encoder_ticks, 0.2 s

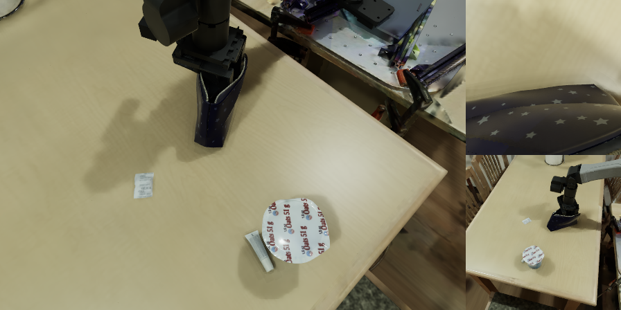R joints 1 126 105 -68 5 61, 411 30 81, 4 -9 -100, -87 -49 1, 39. Camera 656 320 542, -28 -34 -90, -75 66 -2
2059,3477,3246,1278,2107,2744,39

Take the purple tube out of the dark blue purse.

2055,3476,3237,1293,2100,2741,39
